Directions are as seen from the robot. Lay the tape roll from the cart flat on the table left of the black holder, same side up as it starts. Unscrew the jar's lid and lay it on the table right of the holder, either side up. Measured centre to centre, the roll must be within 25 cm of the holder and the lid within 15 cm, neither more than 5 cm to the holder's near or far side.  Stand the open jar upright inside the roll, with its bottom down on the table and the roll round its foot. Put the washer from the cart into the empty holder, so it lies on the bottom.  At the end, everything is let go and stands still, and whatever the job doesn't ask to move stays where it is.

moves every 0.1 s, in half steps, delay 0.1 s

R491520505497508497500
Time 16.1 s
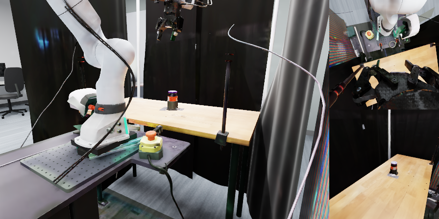C514 R501481482476597493431488571084e424422414

R483540510495514496500
R467578521491528492491
R452608530487540486491
R439632535486550483487
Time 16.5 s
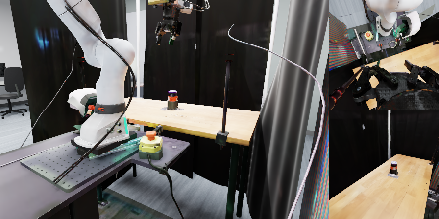C514 R499488484477597490436492576078e423422414

R430644535485556480494
R429650533485558478488
R429650533486560477493
R432650532486562477488
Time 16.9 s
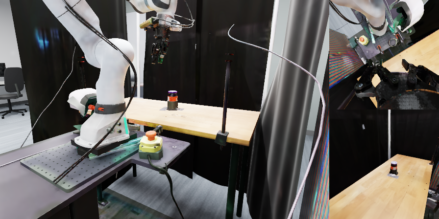C514 R489509490482597485456506590064e419423416

R435650531485562478493
R436648531485562478488
R438650532483562479493
R439650537482562481488
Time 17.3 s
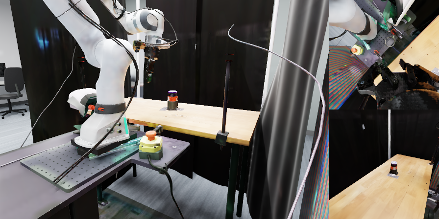C514 R478531495488598481485517597050e417422421

R438652539481560483494
R440642539482556486490
R442634538483552488500
R453606534488542493493
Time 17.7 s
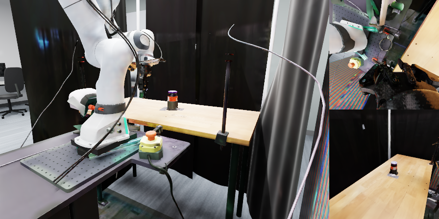C514 R470553499494597475515526595039e423418434

R463582530492534499500
R478548525496524500500
R491522522499516502500
R498508519500510500500
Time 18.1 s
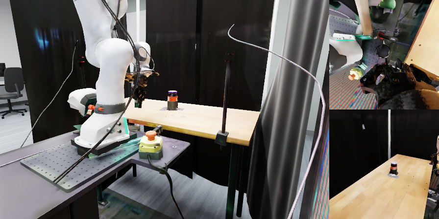C514 R464565501492595471529530591034e433415447

R502500516
R503498514
R503498512
R502500510
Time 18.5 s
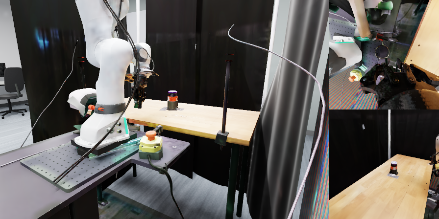C514 R464565503491595471531530590034e434415449

R502500505
hold
hold
hold
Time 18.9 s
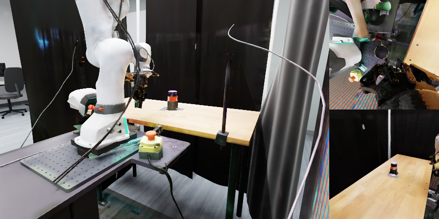C514 R464565504491595472532530590034e434415450

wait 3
R497518492
R495536487
R490570474499498502500
R485596459
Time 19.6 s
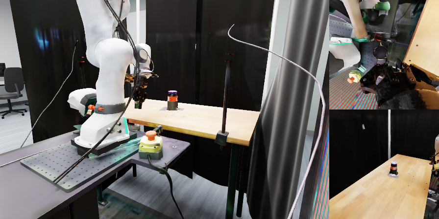C514 R463567504491596472532529590034e437415452

R483604453497496503500
R480602455497496503500
R480586465
R481574472
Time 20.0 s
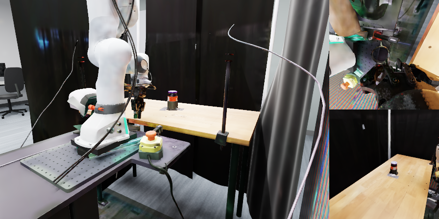C514 R462581499493596472531529591034e449417462

R487554479
R495538482
R498522488498502504466
R502512494497500501466
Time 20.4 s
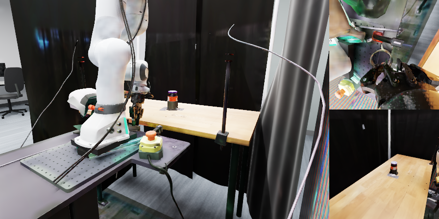C514 R460589496491595471530530590033e461420470

R504506495498500499469
R506502496499498497479
R505502493499498497489
R505500493
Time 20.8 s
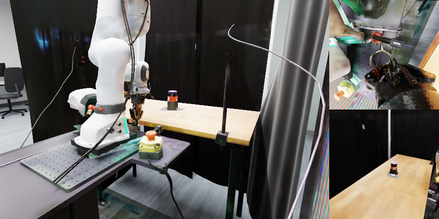C514 R460590496490595471531530590005e463421471

R503500493
R502500494
R502500494
R502500494
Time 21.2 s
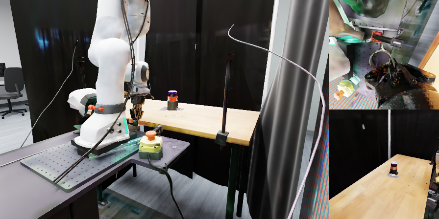C514 R460590496491595471530530590004e463421471

R504478502
R508454508
R513416532
R524384550
R532388592503496493496
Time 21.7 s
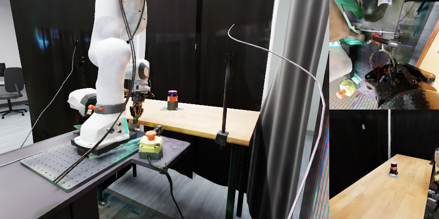C514 R460585499488595471532531590004e458419468

R537404622508496492496
R531434640509498495496
R525462650507502499496
R523482658506504501496
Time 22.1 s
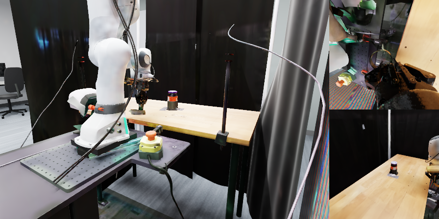C514 R467572519495597478532523592004e449417463

R522494662503506503496
R523502664502506505496
R526504668502506505496
R527504670503506503496
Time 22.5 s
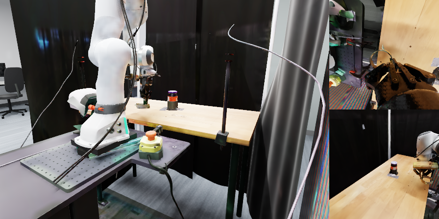C514 R471568543497599484535516592004e459421471

R527504670504506502496
R527502670502504501496
R529502671503504499496
R530500674503504499496
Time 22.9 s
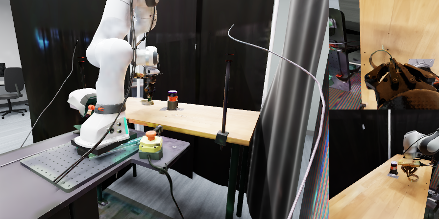C514 R476568569497599490537511592004e470429483

R530500674503504497496
R532500675503504497496
R531500677503504497496
R533502677503504497496
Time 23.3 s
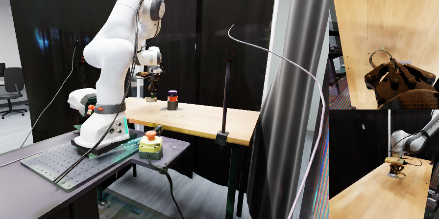C514 R480567594498600495539505592004e474441495

R534506680503502497496
R533532667503502499496
R531554651503502499496
R524574611
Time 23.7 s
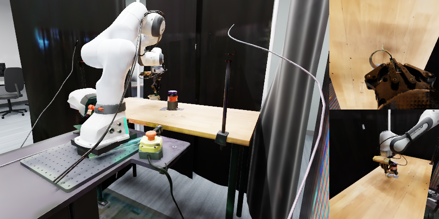C514 R485568619500600500542500591004e474456508

R518582575
R511568544
R507550525
R504526515497494501496
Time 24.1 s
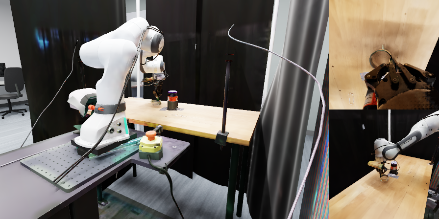C514 R488581629500600501544499590004e473474516

R502512510497494501496
R501506507498494499496
R498510504498494499496
R498508504498494499496
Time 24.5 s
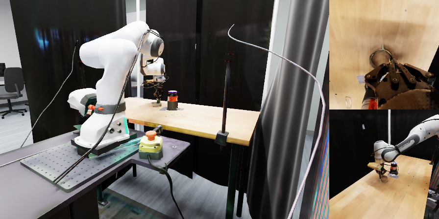C514 R488584630500600501544499590004e473478517

R499508502498494499496
R499508502497494501496
R499506502497494501496
R499506502497494501496
R497506501497494501496
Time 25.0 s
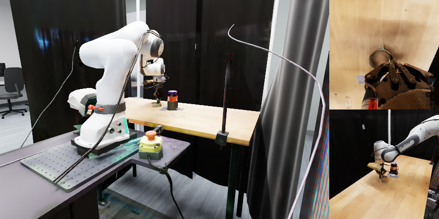C514 R488585630500600500544500590004e472478518

R499506502498494499496
R499506502
R499506502
R500502500499496502522
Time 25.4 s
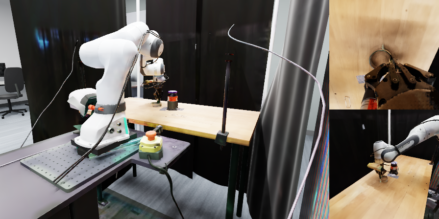C514 R488585630501600500543500590004e472479518

R500500500499496502522
R500498500499496502521
R499494502499496502511
R499466502
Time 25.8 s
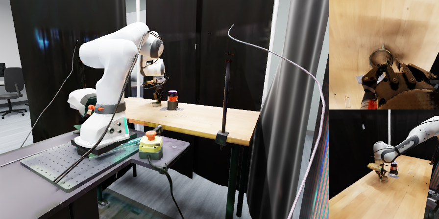C514 R488586630501600500543500590025e472479518

R499442502
R501400494499496502512
R500362485497498501512
R499330471497500503526
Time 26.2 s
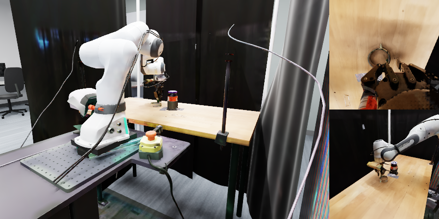C514 R490580632502600501543498590033e472477517

R498312458496502505517
R513322429495504507533
R528336403492504508524
R555380373492504508520
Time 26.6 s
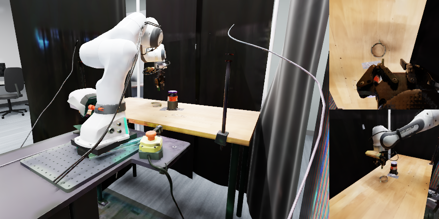C514 R494556631504600503545496589061e472465513

R570416352492502508511
R579454336494502508508
R582476335496502509500
R568494353499502508506
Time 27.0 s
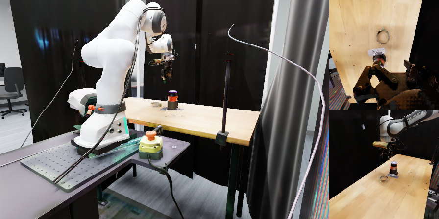C514 R508543616503600500548498587079e476450503

R552504370
R520520408
R496530439
R478528465
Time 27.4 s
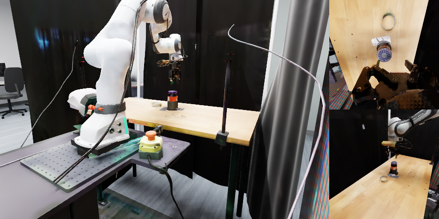C514 R520546600502600499550500586083e479443494

R474520476
R477504482
R482494486
R484488487
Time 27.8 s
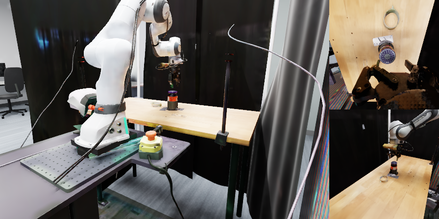C514 R519551598501600499550501587083e479442494

R486488487
R486488487
R484488487
R486488487
R490488489
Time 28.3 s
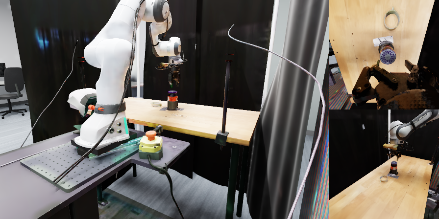C514 R518551598500600500549500587083e479441493

R492492492
R497496497
hold
R501504503
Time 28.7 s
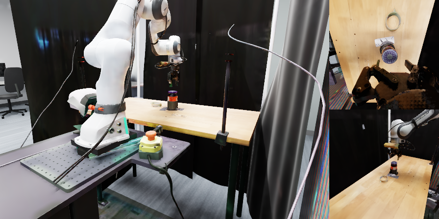C514 R517549596500600500549500587083e478439492

R500504504
R500504504
R500502504
R500502504
R500502504
R500502504
R500502504
R502502505
R502502505
R502502505
R502502505
R503502503
R503500503
R503500503
hold
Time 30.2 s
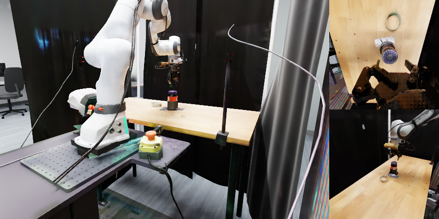C514 R517550596500600500549500587083e478440492

hold
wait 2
R496512500
R491526501
R493538501
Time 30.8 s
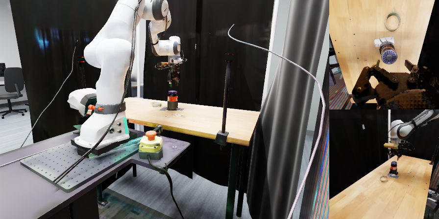C514 R517550597499600500549500587083e478440492

R496546500
R499546497
R499544493
R498532490
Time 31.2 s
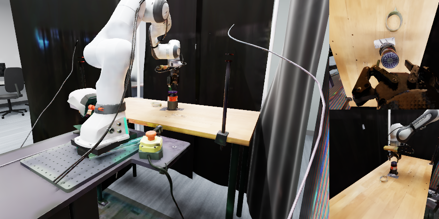C514 R516556598498600500549501587083e479442494

R497522488
R497510486
R497504486
R498500488
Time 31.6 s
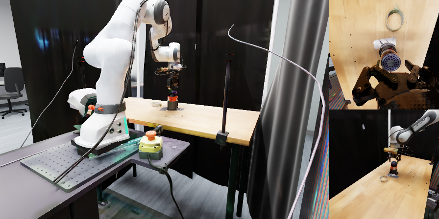C514 R516560597498600500549501587083e480444495

R498500488
R498500488
R498500488
R498498488
R498496488
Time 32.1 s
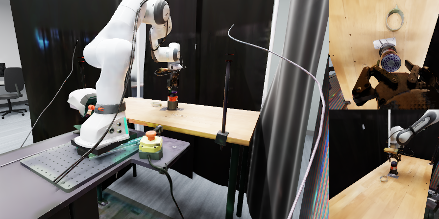C514 R516561597498600500549501587083e480444495

R500494489
R501492492
R502494494
R502496496
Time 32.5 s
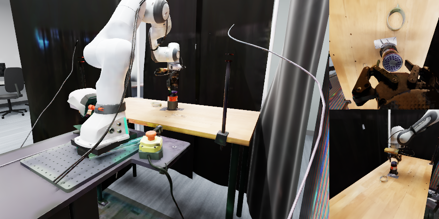C514 R516560596499600500549500587083e479443495

hold
hold
hold
hold
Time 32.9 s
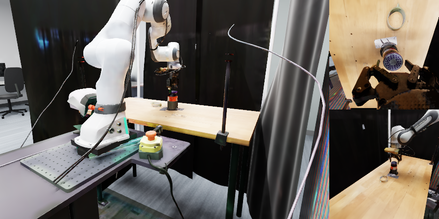C514 R516560596500600500549500587083e479442494

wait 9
R500502504500500500460
R498504504500500500460
R498504504500498500460
R498504504500496500460
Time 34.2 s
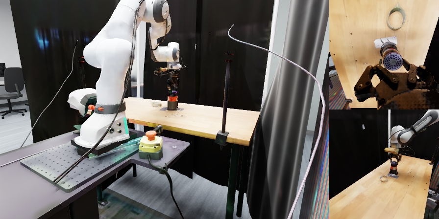C514 R516560595500600500549500587068e479442494

R498504504500482500460
R498502504500468500460
R498502504500436500460
R499502502499408502490
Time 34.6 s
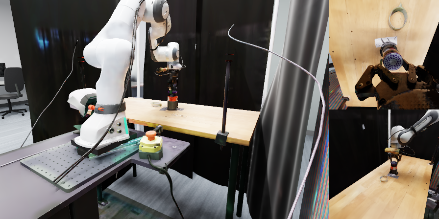C514 R516559596501600500541500591066e479442494

R499502502499384502490
R499502502498370504490
R497502501498362504490
R497500501498360504490
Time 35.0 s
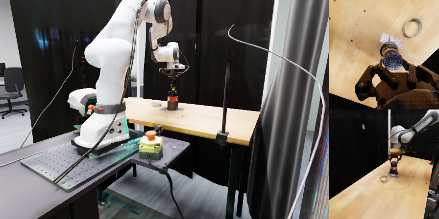C514 R516559596502600500485500599066e481443493

R498500499498358504490
R498500499497358503490
R499498497497360503490
R500498496495364502490
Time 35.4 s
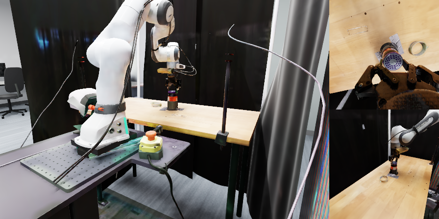C514 R516559596502600502424500565066e485444491

R500496496495382502490
R500496496495396502490
R502490496495422502490
R502486496494440504490
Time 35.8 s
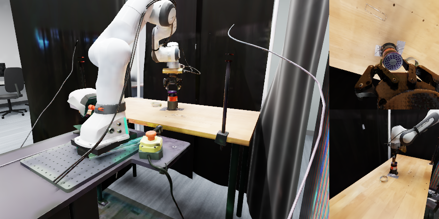C514 R516559596502600502401501512066e487444490

R502478496494462504490
R502472496495478502490
R502468496497488503490
R502464496497492503490
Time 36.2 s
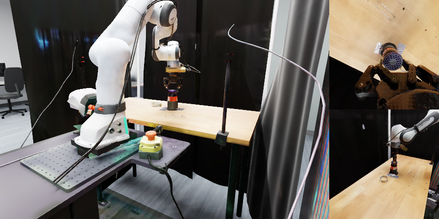C514 R516557597501600502400501494066e488444489

R501468492495494502490
R500474489495494502490
R498478488495494502490
R498482488495494502490
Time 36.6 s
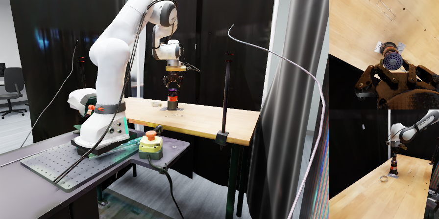C514 R516555597501600502400501493066e488444489

R498482488495496502490
R498482488495496502490
R499482491
R499488493
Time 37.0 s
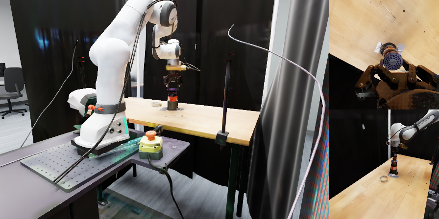C514 R516554597501600501400501491066e488444489

R497494497
R494498498
R496502500
R496502500
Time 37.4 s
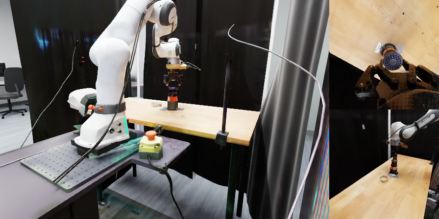C514 R516553596500600500400500490066e488443488

hold
hold
R520500485500510500490
R539498469500520500490
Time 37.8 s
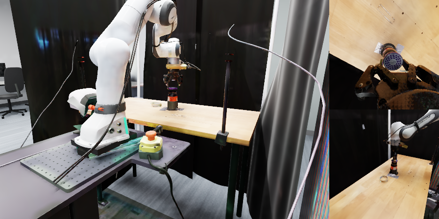C514 R516553596499600500400499491066e488443488

R577494442501538498490
R605492417499552497490
R620504404500564496490
R620518399500570496490
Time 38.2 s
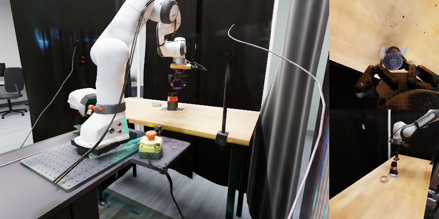C514 R527552589498600499400498507066e490442485

R586570426502552496490
R553620453502532494490
R519652480504518495490
R502670501503510497490
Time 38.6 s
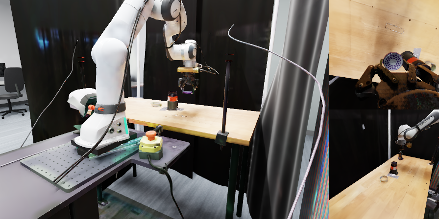C514 R542560576498600499405498530066e493443481

R500650511502506494490
R504624515501504492490
R510588517502502490490
R514562519502502490490
